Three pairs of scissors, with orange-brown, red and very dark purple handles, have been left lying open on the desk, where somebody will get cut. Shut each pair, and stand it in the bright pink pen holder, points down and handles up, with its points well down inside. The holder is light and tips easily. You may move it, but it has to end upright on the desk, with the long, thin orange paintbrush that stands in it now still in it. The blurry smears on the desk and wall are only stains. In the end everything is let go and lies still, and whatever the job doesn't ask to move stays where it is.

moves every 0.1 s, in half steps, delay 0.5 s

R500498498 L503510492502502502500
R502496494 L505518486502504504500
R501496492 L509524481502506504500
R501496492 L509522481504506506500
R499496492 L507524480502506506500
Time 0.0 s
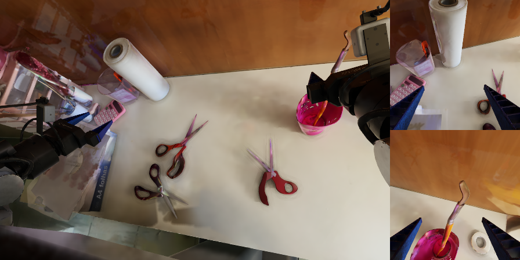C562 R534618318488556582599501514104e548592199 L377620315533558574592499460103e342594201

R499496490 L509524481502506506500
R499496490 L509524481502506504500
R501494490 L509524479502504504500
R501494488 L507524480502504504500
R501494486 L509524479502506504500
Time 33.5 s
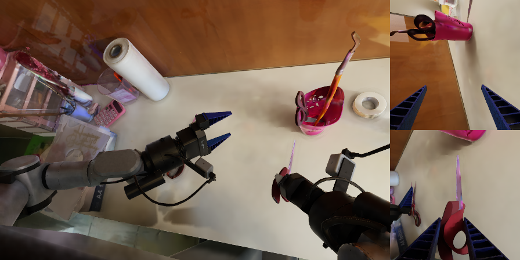C562 R500650266461575553560565453041e529590167 L470645304584536541477591467095e352594263

R514488503497508510490 L482504501490490497500
R516490503495508508490 L482502499490490497500
R514484503495512514490 L476504500484486495500
R518482505495514516490 L472506500482484495500
R514488501495510512490 L480504501488490497500
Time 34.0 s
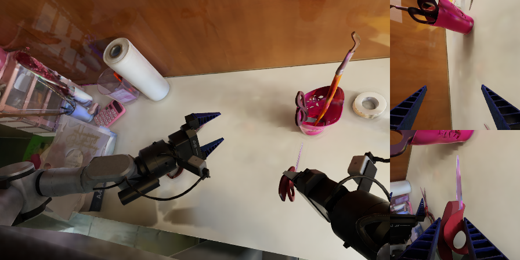C562 R505645266454571553541570442041e532589167 L463648303579540546488584448095e348594259

R514490501495510510490 L480504499488490497500
R516484503495512514490 L476506500486486497500
R518482505495512516490 L472508500484486497500
R516488503495510512490 L480504499488490497500
R516488505495510510490 L478504501488488497500e489500481
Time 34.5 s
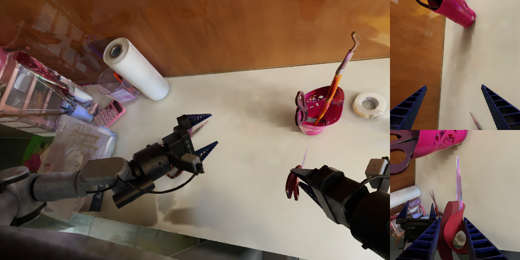C562 R508642266450567554526572435041e532588167 L457649303576544549496577437095e345593256

R516484505495512514490 L474506500484486495500e487500479
R518482505495512516490 L470506500484486495500
R516486503495510512490 L476504502488488497500
R516486505495510510490 L478506499488488497500
R516484505495510512490 L474506500486488497500
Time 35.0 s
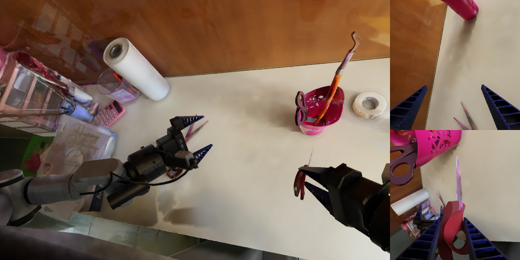C562 R511639266447564556511571430041e533588167 L452650303572548551505569428095e342592254

R518484507495512514490 L470508500484488497500
R516486507497512512490 L476506502486488497500
R516484505495510512490 L476506500486488497500
R518484505493512514490 L474506498486488495500
R520482507495512514490 L470508500486488497500
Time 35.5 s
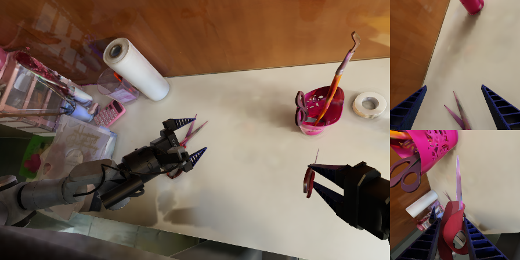C562 R515635267444559558495568426041e534588168 L445652302568553552516558420095e339590251

R516484507495510512490 L474508500486488497500
R518484507495510512490 L476506502486488497500
R518482507495512512490 L474508500486488495500
R521482509495512512490 L472508500486488495500
R518484507495512512490 L474508498486488497500
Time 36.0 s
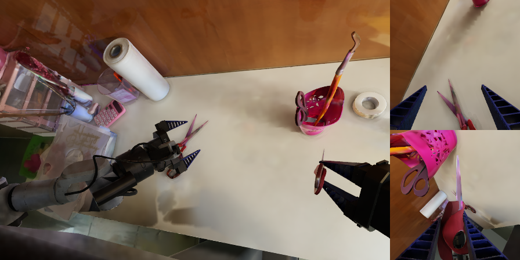C562 R519631267442554561478562425041e535587168 L439655302564558551526546415095e336587250

R521484509493512512490 L476508500486488497500
R521480509493512514490 L474510500486488497500
R521480511493512514490 L472512500486488497500
R519482511495510510490 L474510500486488497500
R519482511495510510490 L478510501486490497500
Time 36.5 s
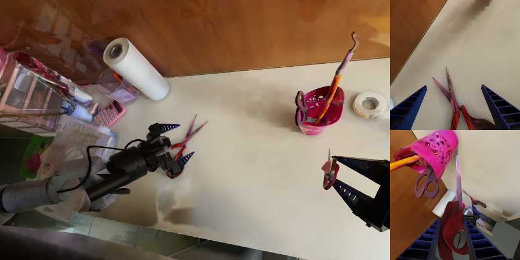C562 R523626269442550565463555425041e536587168 L432657301560562550537533413095e333584249

R519480513495512512490 L480512501486490497500
R521480515493512512490 L478514503488488497500e495496492
R521480515493512512490 L478514501486488497500e495496490
R513486511496506506490 L486508501492492497500
R511488511496506504490 L490508505494494498500
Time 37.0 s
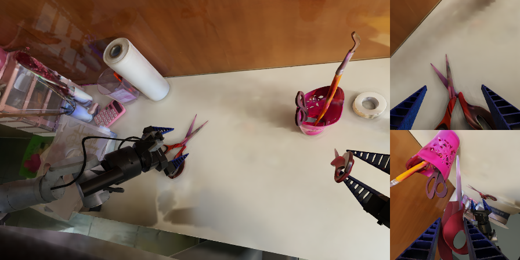C562 R528621271443546568448543427041e538585169 L425660300557568546548518414095e331581248

R515482515495508508490 L490516501488492497500
R519478517495510510490 L488518501488490497500
R519480519493510511490 L488520501488490497500
R515484515495508508490 L492516501490492497500
R513484517497508508490 L496506502496496498500
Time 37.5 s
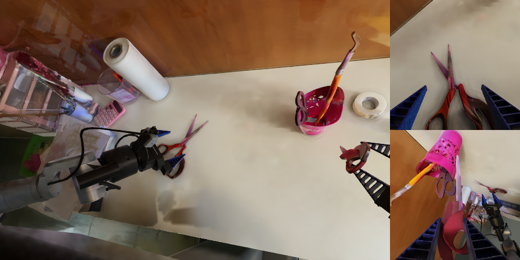C562 R532617273444544570438534429041e540584170 L422663300555571543555507417095e331579248

R513484521495508508490
R516480523493508509490
R516480523493508509490
R516482523495508508490
R509486515496504506490
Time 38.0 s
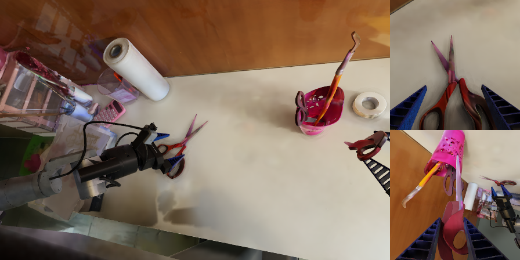C562 R536614276446543572430525433041e542582171 L419666300554573541561500420095e331579249

R507488518496504506490
R508488524494506506490
R510486527494506506490
R508486526494506506490
R508488524495506508490
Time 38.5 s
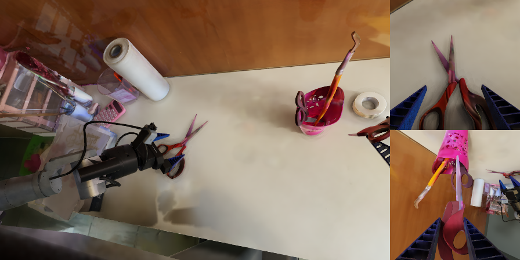C562 R540610281447543573425515436041e545580173 L420666300554573541561500420095e331579249

R505490520496504506490
R507490520496504504490
R503492514
R501496514498502504490
R499500516496502506490
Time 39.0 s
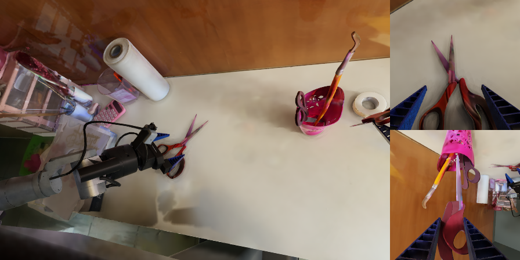C562 R542606287448543574420506440041e549579176 L420666300554573541561500420095e331579249

R501500516496502504490
R501500516496502504490
R499500514
R499500514498502502490
R501500512498504502490
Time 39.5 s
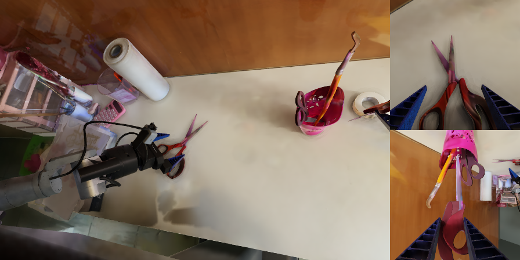C562 R543606290448542574419501442041e550578179 L420666300554573541561500421095e331579249

R501500512498504502490
R499500512496502504490
R497498512
R499498512498502502490
R499500512
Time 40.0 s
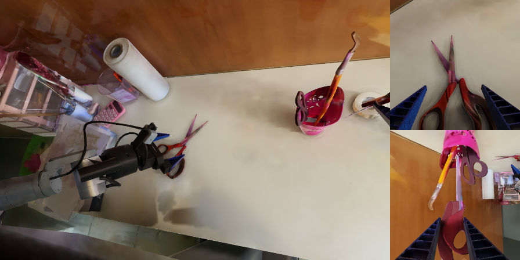C562 R544606293448542574417496444041e552578181 L420666300554573541561500421095e331579249

R499500512498502502490
R501500514496502504490
R501500512
R499498508
R498498506
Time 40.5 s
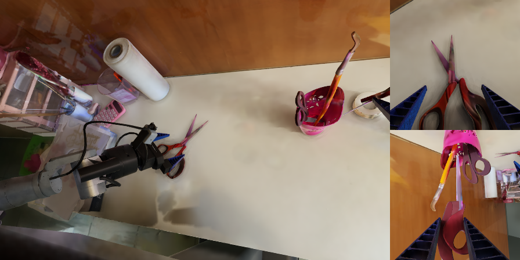C562 R543606295448542574416493446041e553578182 L420666300554573541561500421095e331579249

R498498504
hold
hold
R490510497504502504490
R477520491511502507490
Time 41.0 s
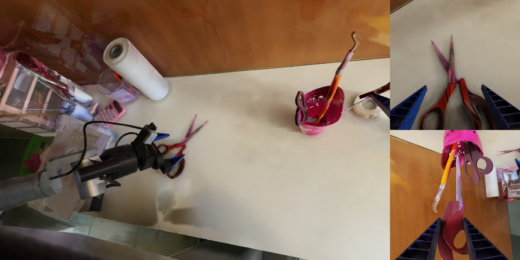C562 R543607296448542574416491446041e552579183 L420666300554573541561500421095e331579249

R476540496506500506490
R478552503
R483556509
R483558509
R483556511
R483556509
R490534507
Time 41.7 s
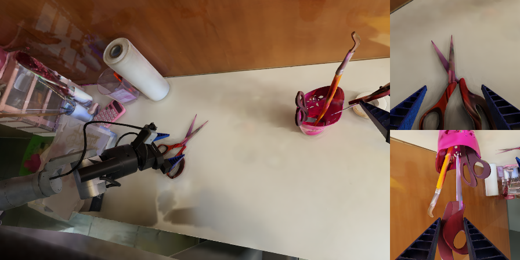C562 R539615296447538576416490446041e548585183 L420666300554573541561500421095e331579249

R490528505
R490532507
R488536505
R494520504
R494516504
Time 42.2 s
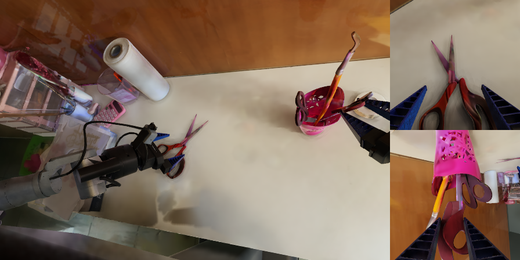C562 R535628298447538576416490446041e544591186 L420666300554573541561500421095e331579249

R494516504
R494516502
R496514502
R496512502
R496512502
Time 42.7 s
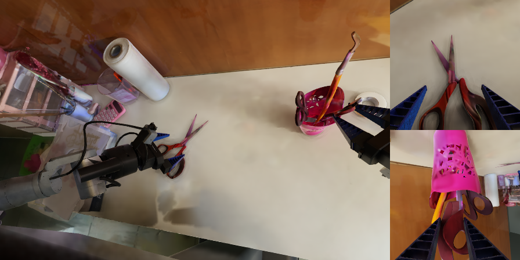C562 R534634299447538576416490446041e542594188 L420666300554573541561500421095e331579249

R496512504
R496510502
R496506502500500500535
R498502500500500500535
R500500500500500500530
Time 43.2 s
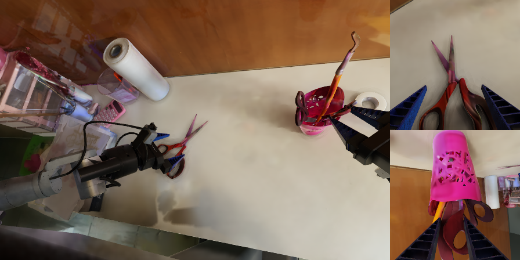C562 R533637299447538576416490446041e541596189 L420666300554573541561500421095e331579249

R500500500500500500511
hold
hold
hold
hold
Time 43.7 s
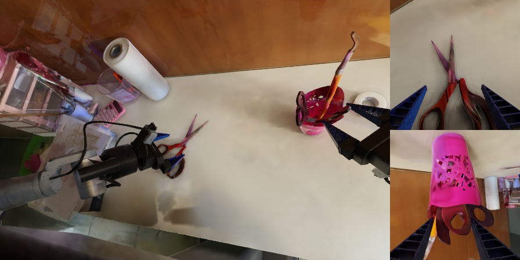C562 R532638300447538576416490446074e541597189 L420666300554573541561500421095e331579249

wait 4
R505496492 L496512498
R511492483 L492524499
R509494485 L492520499
R511492485 L496516498
R513490481 L500516498
R517490477 L500520496
R515490477 L498520496
